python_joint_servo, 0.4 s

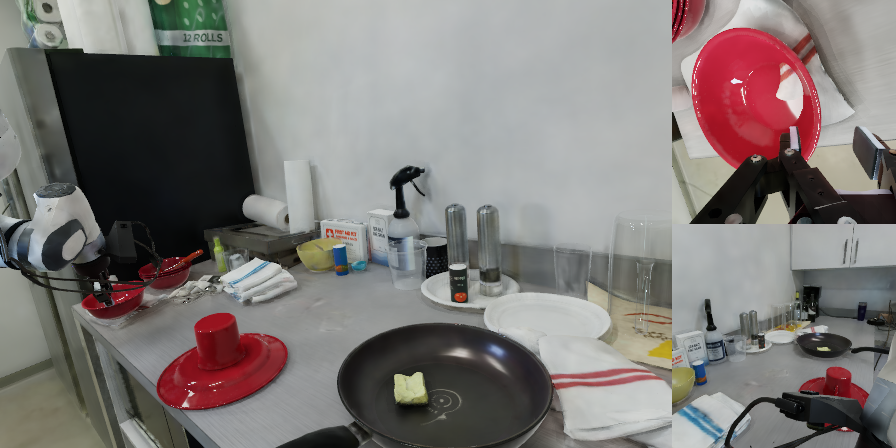R joints 21 23 27 -128 4 176 -119, 432 504 99, 22 47 -86, -28 -81 -51, 43. Camera 206 -624 441, 66 71 -23, 70 -70 -12
arm.servo_j([0.366, 0.397, 0.477, -2.232, 0.065, 3.077, -2.085])
arm.gripper.move(0.043)

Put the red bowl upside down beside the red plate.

arm.servo_j([0.454, 0.485, 0.399, -2.171, 0.051, 3.124, -2.074])
arm.gripper.move(0.035)
